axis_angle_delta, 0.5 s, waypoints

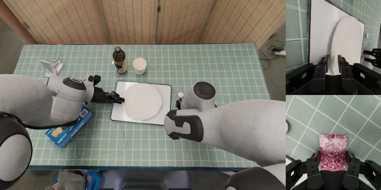R 440 -220 16, 0 0 -100, -85 -53 0, 51. L 519 96 33, 2 -77 -64, 0 -64 77, 20. Camera 224 -33 853, 37 1 -93, 0 -100 -2

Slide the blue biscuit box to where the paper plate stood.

right position: 0.1 0.5 1.3; gripper: 1.1
left position: -2.8 7.0 6.1; rotation: 0.88 -0.08 -0.46 15.4; gripper: 2.0
